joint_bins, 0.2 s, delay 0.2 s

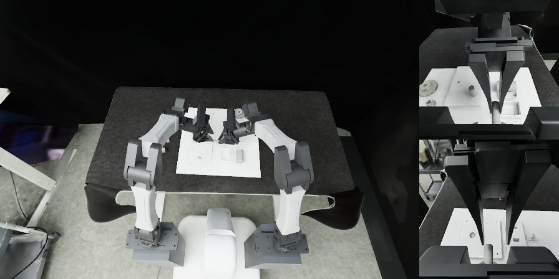R joints 15 117 87 -34 -58 -61, 402 -14 96, 0 88 -48, 100 0 1, 12. L joints -12 117 90 -38 59 65, 413 30 114, 2 -89 -46, -100 0 -5, 35. Camera -122 18 969, 52 2 -85, 3 -100 -1

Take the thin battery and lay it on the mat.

128 128 128 128 128 128 0 126 128 126 133 127 125 119
